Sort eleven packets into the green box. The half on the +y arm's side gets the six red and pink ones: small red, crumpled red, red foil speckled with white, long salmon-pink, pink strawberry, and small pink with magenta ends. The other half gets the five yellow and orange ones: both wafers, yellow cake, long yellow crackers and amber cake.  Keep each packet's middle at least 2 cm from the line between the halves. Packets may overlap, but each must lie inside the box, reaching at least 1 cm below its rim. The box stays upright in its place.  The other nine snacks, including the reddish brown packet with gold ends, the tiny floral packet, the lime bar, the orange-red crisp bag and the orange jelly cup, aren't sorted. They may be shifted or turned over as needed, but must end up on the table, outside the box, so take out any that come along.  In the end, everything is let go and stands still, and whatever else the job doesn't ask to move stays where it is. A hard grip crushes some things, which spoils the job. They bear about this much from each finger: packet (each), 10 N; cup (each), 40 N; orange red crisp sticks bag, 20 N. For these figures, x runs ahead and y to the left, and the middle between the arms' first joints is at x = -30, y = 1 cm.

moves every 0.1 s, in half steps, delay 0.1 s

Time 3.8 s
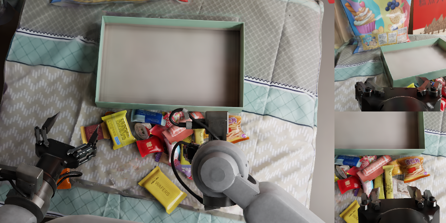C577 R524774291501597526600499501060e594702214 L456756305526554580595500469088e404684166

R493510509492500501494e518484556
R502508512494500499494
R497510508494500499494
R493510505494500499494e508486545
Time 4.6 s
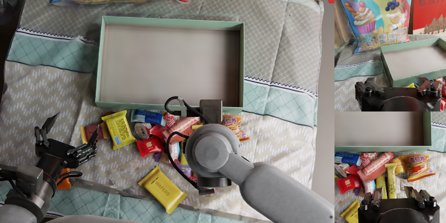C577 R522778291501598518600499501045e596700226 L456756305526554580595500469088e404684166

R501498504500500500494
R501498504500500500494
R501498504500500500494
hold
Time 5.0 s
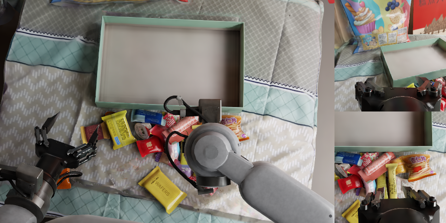C577 R522778291501598518600499501038e595700226 L456756305526554580595500469088e404684166

hold
hold
hold
R500520502
R502536502500498500500
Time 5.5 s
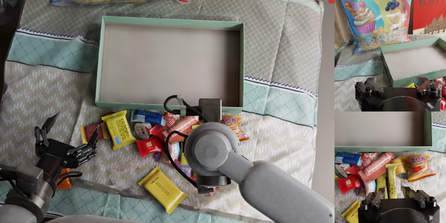C577 R522778292501598518600499501035e596699227 L456756305526554580595500469088e404684166

R503532495e515482522
R501528494e518478532
R505524507
R503524504
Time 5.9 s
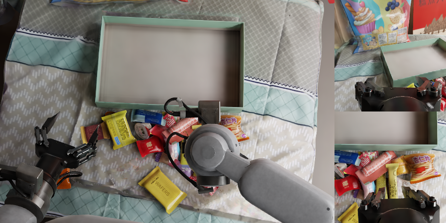C577 R522784292500598518600499502035e597697231 L456756305526554580595500469088e404684166

R500520502e510484527
R498514500e515476534
R507512505
R502514502
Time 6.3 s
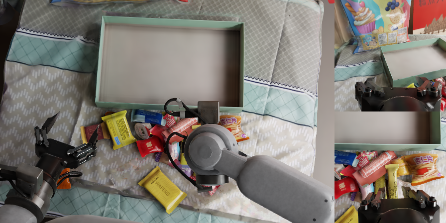C577 R522788293500598518600499502035e598695235 L456756305526554580595500469088e404684166

R500516502e505486522
R498512500e508482527
R502506502502498500495
R502504500500500500495
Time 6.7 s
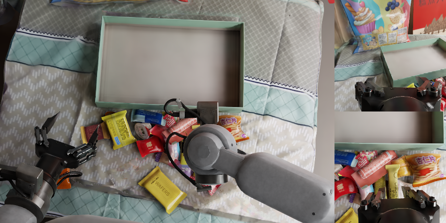C577 R522790293500598518600499502035e599693239 L456756305526554580595500469088e404684166

R502502498500500500495
R500500500500500500495
R500500500500500500495
R500500500500500500495
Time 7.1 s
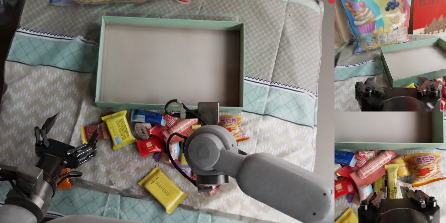C577 R522790293500598518600499503028e599693239 L456756305526554580595500469088e404684166

R500500500500500500495
R500500500500500500495
R500500500500500500495
R500500500500500500495
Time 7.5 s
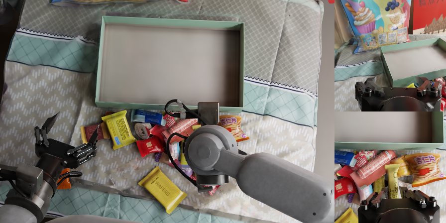C577 R522790293500598518600499503024e599693239 L456756305526554580595500469088e404684166

R500500500500500500495
R500500500500500500508
hold
hold
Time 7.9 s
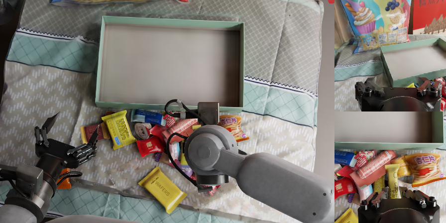C577 R522790293500598518600499503024e599692239 L456756305526554580595500469088e404684166

hold
R500478500
R500458500
R500440516
R502434528e519462536
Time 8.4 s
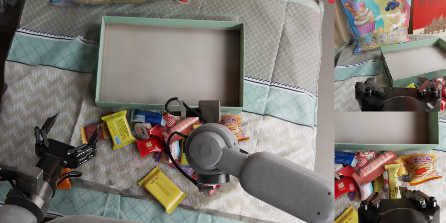C577 R522785293501599517600499502024e600691240 L456756305526554580595500469088e403684166

R502454528e516462540 Le483498508
R508472541504494499500 Le481496509
R512482547500492500500
R519486564502494500500 L522506501492508501495
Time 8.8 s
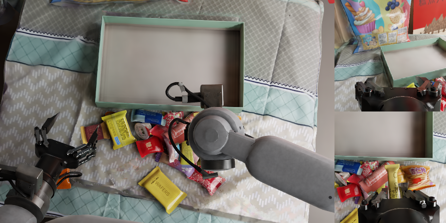C577 R523777300500598518600500505024e603685247 L456756305526555580595500469088e402684168

R520492570502494500500e505458548 L543512502484514504495
R517498566502492500500e503454554 L558508508482520504494
R522498572504492497500 L566510507480522505494
R519502564502492498500 L566510509479522507494
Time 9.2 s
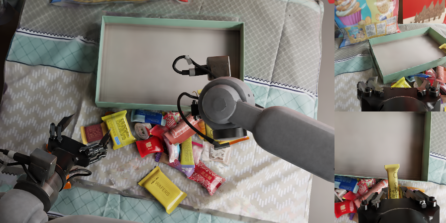C577 R526775313498598519599500511024e603678255 L465760304532565569591498459082e398689177

R519502566500492498500 L570508511479524507494e413536647
R519500568502494500500e492460545 L570506513481524509494e345498737
R520498570502494500500e493454549 L561516506482528515494
R524500569502492498500 L561524500478528515494e425460767
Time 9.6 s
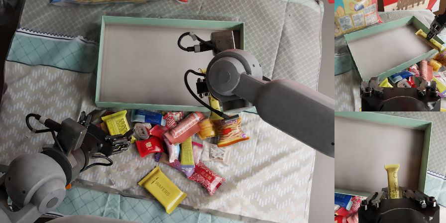C577 R529775326496598519599500517024e601673262 L480762305539577551585493447074e384694208

R519504568502494498500 L553522507480526517494e476456739
R521510564502494498500 L550520513482524519494
R521510566502492500500e477446556 L550522513482524517494
R525516565502492498500e471448554 L551522515484522516494
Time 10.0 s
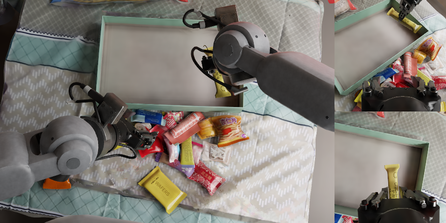C577 R531776339495598520597501523024e598667270 L494767304539587529574489434067e379687255

R527520567501494496500 L545524516484520518494
R517516538 L522516513492512513494e547444611
R516522528500498498500 L511518519494510513494e548452582
R509530525500496500500e472480530 L515528504488512516494
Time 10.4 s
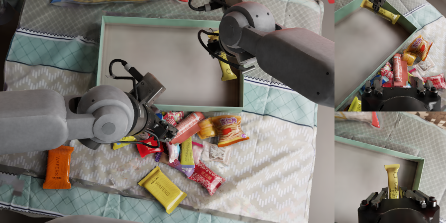C577 R534780350495598520596500527024e592661278 L504769305535593515566487426059e391678283

R512528527502496498500e470476532 L522522513492512513494
R515514520 L506516511495506509494e539458551
R509516509 L495520511497502508494
R503522504e480488517 L495524507495504509500
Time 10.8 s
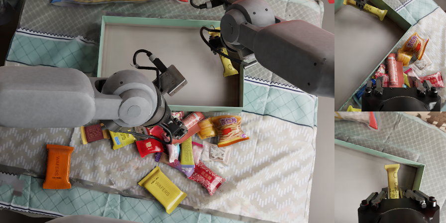C577 R536784354495598521596499529024e588658282 L510773305530595507561486422051e402671295

R500526498e476484519 L498522502493504509500e535472532
R506518501 L495518509497502508500e533464534
R507512505 L493516511499504506500
R502514502 L491518507497502506500
